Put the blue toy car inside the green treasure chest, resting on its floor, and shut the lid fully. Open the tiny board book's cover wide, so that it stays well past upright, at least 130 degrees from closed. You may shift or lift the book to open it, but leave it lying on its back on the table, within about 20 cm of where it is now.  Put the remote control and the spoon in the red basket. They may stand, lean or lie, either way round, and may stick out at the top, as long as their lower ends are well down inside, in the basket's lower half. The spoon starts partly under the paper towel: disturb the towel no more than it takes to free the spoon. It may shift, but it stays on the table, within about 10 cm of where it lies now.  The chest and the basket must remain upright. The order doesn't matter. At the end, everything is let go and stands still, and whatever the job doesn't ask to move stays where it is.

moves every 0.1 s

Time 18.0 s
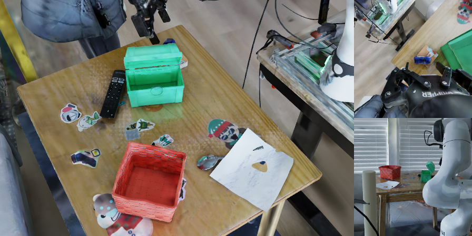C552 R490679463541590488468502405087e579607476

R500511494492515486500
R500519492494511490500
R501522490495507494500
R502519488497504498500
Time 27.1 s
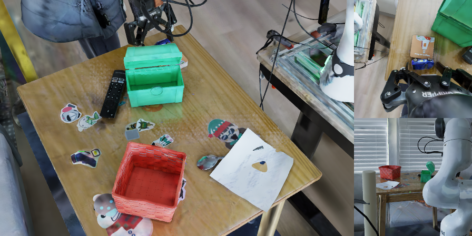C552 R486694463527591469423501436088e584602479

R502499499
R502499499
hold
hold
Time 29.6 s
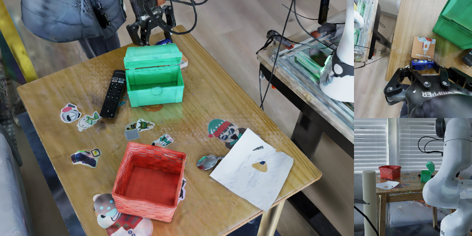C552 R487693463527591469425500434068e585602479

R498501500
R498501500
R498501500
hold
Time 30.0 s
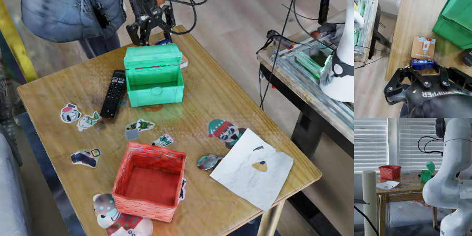C552 R487693463527591469425500434068e585602479

hold
hold
hold
R498491502
R497481503
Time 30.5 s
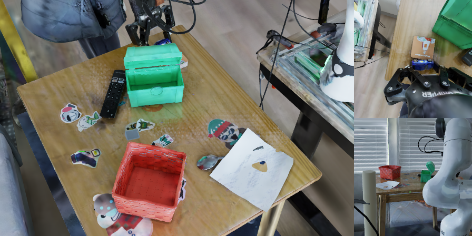C552 R487692463528591469425500434068e585602479

R496462504503503501490
R496447503507505502490
R498432501512507503490
R501422497515509504490
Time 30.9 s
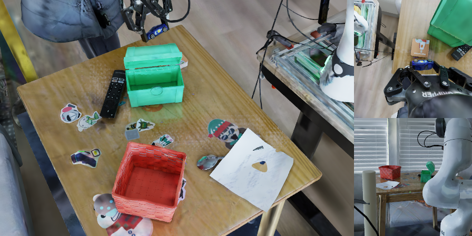C552 R485679465525593475422504438068e586601479

R503417492517510505490
R503417490517511506490
R503420486518512507490
R502423484518512507490
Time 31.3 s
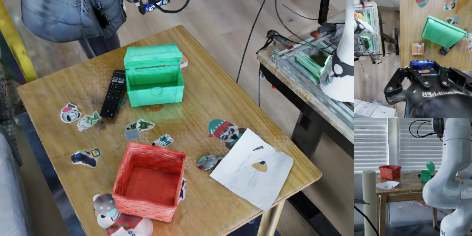C552 R485654462518598490415510448068e590598476

R501427476517513509490
R499430469517513511490
R498439457516514514490
R497447447516514517490
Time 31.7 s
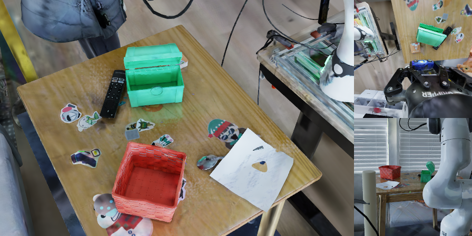C552 R486633452506600506408508463068e592598470

R497467435514514517490
R497482428513514517490
R497503426513513515490
R494517427513513514490
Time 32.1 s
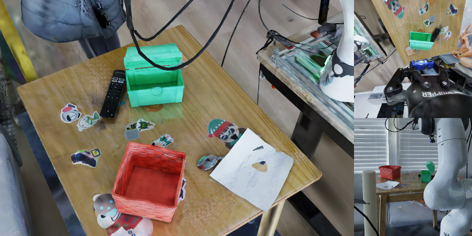C552 R487627431493598521402498478068e594599461

R492536434513511510490
R491548442513509507490
R491560456510505502490
R492567467507502498490
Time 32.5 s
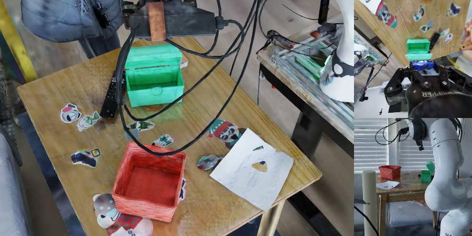C552 R488642415493593535401497488068e591605451

R491569488504500497490
R491568504502499497490
R495568518
R498568527
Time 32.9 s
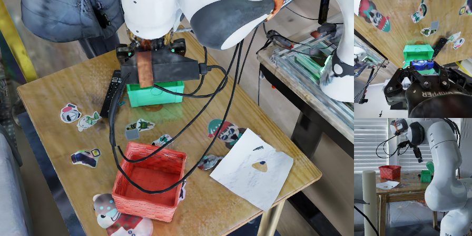C552 R483664415497592539401501489068e588609448

R504546522498498500490
R510524514497498500490
R513504505497497501490
R512495500497497502490
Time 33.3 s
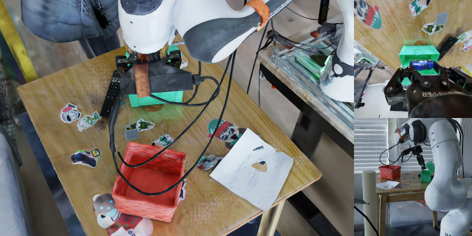C552 R482674420498592539401502490068e589607451

R511495498497497502490
R509497498497497502490
R509500500
R508505503
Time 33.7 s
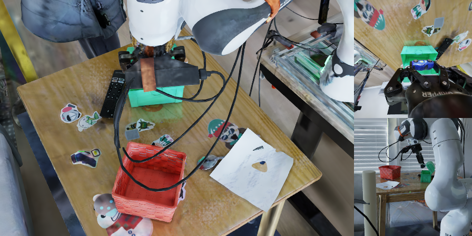C552 R484671419494593536401499487068e592604452

R506508505
R503509504
R500507502
R499503500
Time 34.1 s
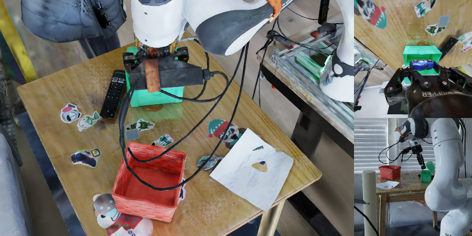C552 R486673420495593537401500487068e593602453

R498500499
R498499498
R497499498
R497499498
R497499498
R497499498
R498499499
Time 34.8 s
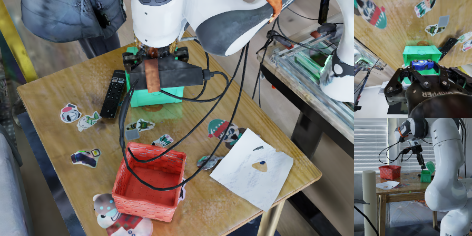C552 R485673420495593537401500487068e593602453

R498500499
hold
R499502499
hold
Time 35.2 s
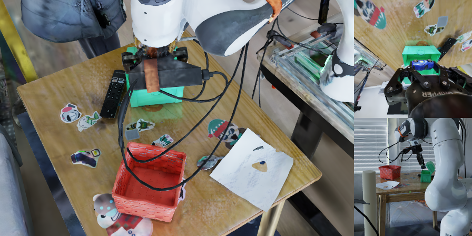C552 R485673420495593537401500487068e593603453

hold
hold
hold
R502499501
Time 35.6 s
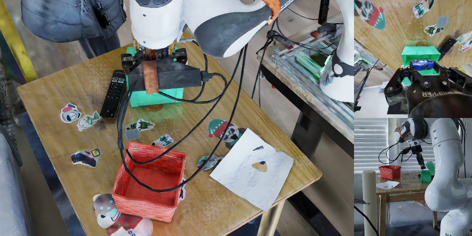C552 R484673420495593537401500487068e593603452

R502499501
R502499501
R502499501
hold
hold
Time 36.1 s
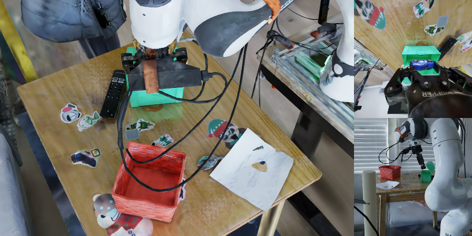C552 R485673420495593537401500487068e593603453

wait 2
R500509503
R499519506
R499528509
R497533509500499500490
R496528507
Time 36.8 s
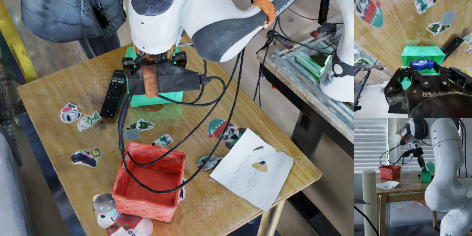C552 R485679422497592538401502487068e592603453

R497524505
R497520504
R497518503
R497516503
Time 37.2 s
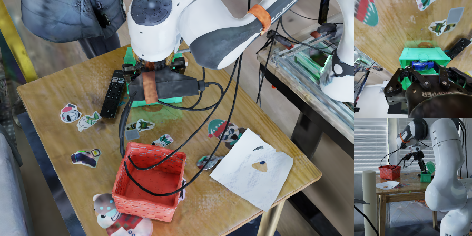C552 R485684424497592538401503487068e592604453

R497514503
R497514503
R497514503
R497514504
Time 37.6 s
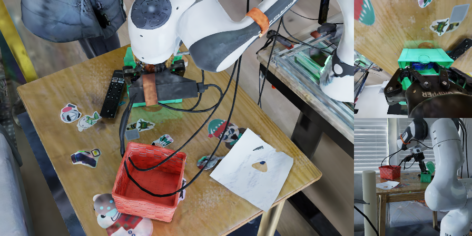C552 R484687425497592538401503487068e591604453

R498512503
R498509502
R498507500
R498505500
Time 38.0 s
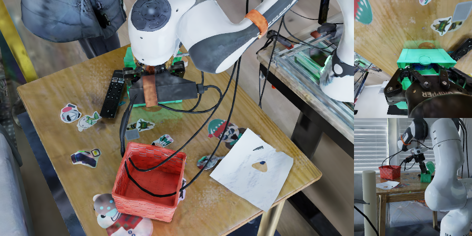C552 R484688425497592538401503487068e591604453

R498505500
R499504501
R500502501
hold
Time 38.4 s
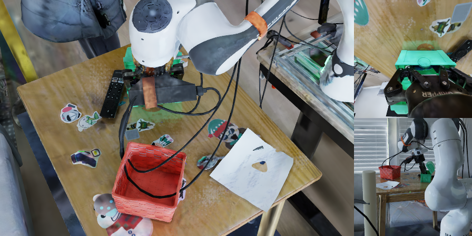C552 R483690425496593537401501486068e591604453

R502499502
R502499502
R501498502
R501498501
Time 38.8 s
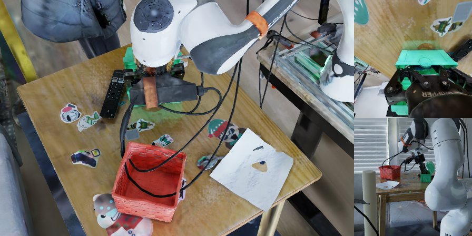C552 R484690425496593537401501486068e592603453

R500498500
R500498499
hold
hold
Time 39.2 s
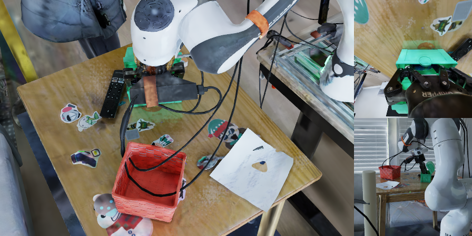C552 R484689425495593537401501486068e592603454

hold
hold
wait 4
R500500500500500500514
R500500500500500500512
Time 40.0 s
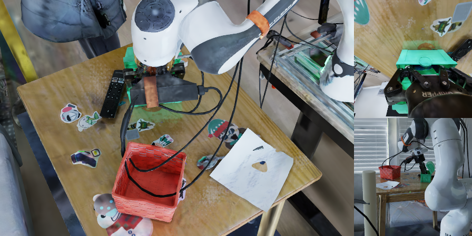C552 R484689425495593537401500486071e592603454

R500500500500500500512
R500500500500500500505
hold
hold
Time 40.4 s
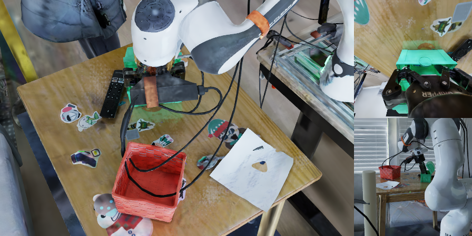C552 R484689425495593537401500486079e592603454

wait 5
R500486495
R501473490
R502460485
R504453483
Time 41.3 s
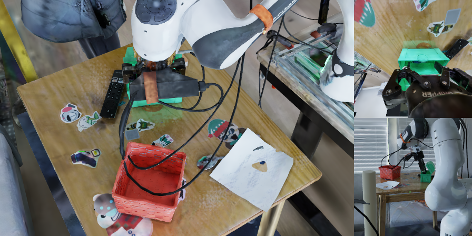C552 R484682422494593537401499486079e593603453

R504444483
R503439484
R501432488
R500428491501499497500
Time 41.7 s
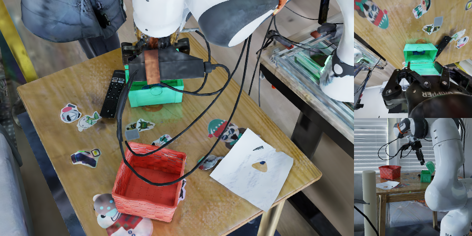C552 R486663419494593537401498488079e593602453

R497428498496498496500
R493431503491498495500
R489447521484498494500
R486461537478498493500
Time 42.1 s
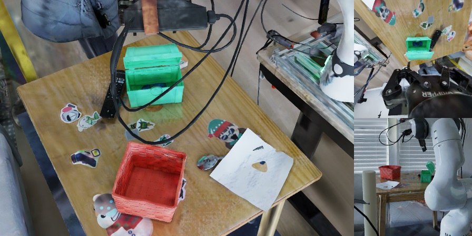C552 R485641423495596529401498488079e592603455

R485490550474497493500
R489510557473497493500
R494536547478497495500
R500556536484497496500
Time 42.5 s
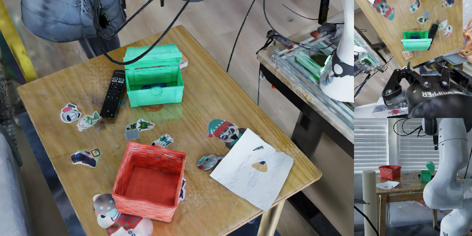C552 R479642442499600507401499489079e592599466

R506570517490497497500
R510576505494496498500
R511565496495497498500
R511551492496497499500
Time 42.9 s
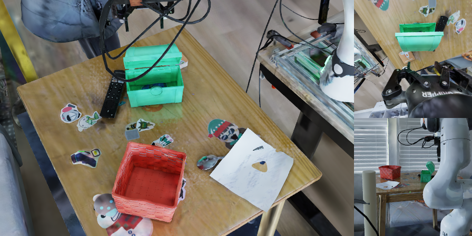C552 R479663446500600504401501488079e595596470

R511529483496498499500
R511513475496498500500
R510504468496499500500
R509501465496500500500
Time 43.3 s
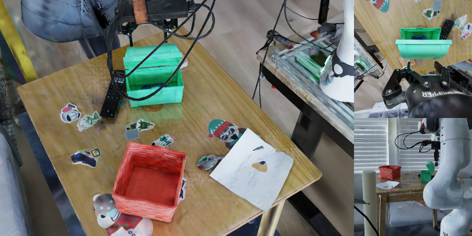C552 R481668440501600504401501486079e597595469

R508501463496500500500
R507503462496500500500
R506505463496501499500
R504507464497501499500
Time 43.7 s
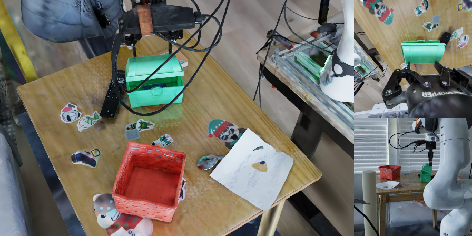C552 R484668430500600503401501485079e597595467

R502509467497501499500
R500512469497501499500
R498502472497501499500
R497491473497501499500
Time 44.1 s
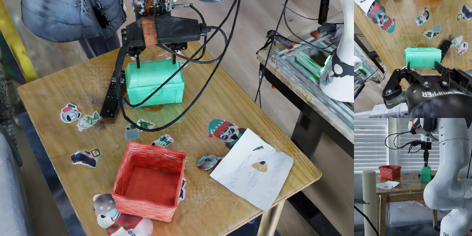C552 R486669423500600503401500485079e598596465

R495489479497501499500
R496492485
R497498491498501498500
R497502493498501497500
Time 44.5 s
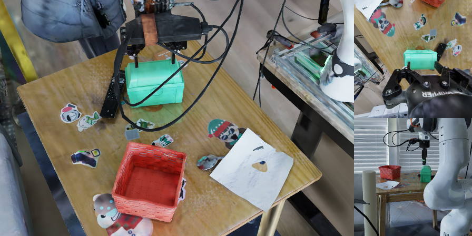C552 R485665420498600502401498485079e597596464

R498503494498501497500
R498503494498501497500
R497503495499501497500
R497502497
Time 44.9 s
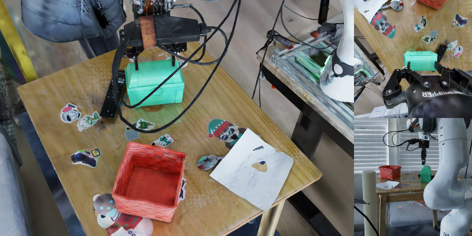C552 R485666419500600501401501486079e596597464

R497500499
hold
hold
hold
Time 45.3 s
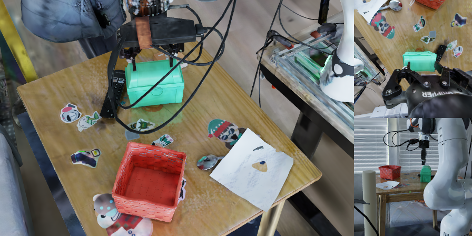C552 R484666418501600500401501486079e595598463

hold
hold
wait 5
R507500522
R513500542
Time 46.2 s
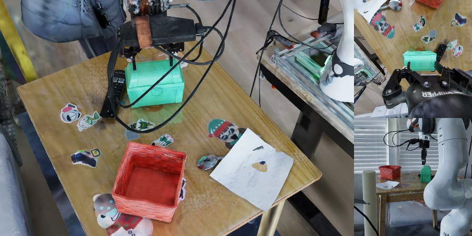C552 R484666420502600501401502487079e596597464

R519501560500490500507
R523501569499481501507
R523513567498475502507
R524526562499473503500
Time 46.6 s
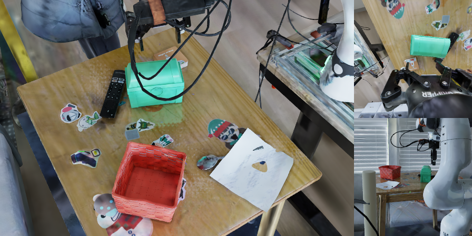C552 R489668439504600500404504472087e602592470

R523541554499472503500
R521551548500472503500
R516539533501480504500
R511523520502487504500
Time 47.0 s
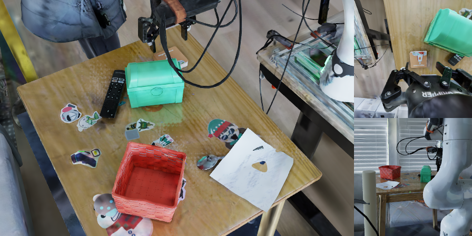C552 R494680452504600499412503452087e607590475

R506507509502493504500
R503499504502495504500
R501497503502496504500
R501498503502496504500
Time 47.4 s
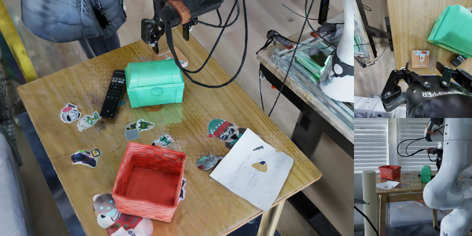C552 R495681453503600499414502449087e608589476

R501499502502497503500
R501500502
hold
R499501502
